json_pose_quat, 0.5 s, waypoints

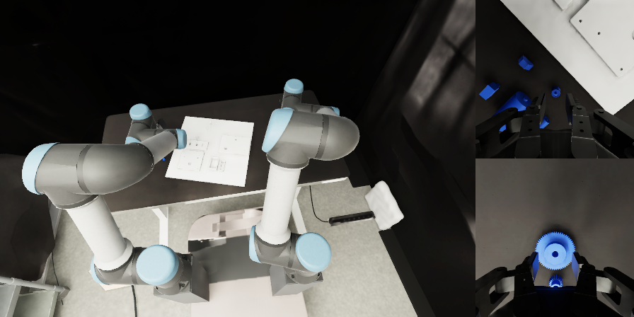R 621 -285 58, 0 0 -100, -21 -98 0, 42. L 538 332 59, 0 0 -100, -84 -54 0, 27. Camera -170 -14 1076, 53 -2 -85, -7 -100 -2
{"right": {"position": [0.621, -0.285, 0.058], "rotation": [0.001, 0.994, -0.107, 0.001], "gripper": 0.042}, "left": {"position": [0.538, 0.332, 0.059], "rotation": [0.001, 0.877, -0.480, 0.000], "gripper": 0.027}}

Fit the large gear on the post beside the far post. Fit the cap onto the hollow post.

{"right": {"position": [0.620, -0.285, 0.032]}, "left": {"position": [0.538, 0.332, 0.028], "rotation": [0.000, 0.877, -0.480, 0.000], "gripper": 0.026}}
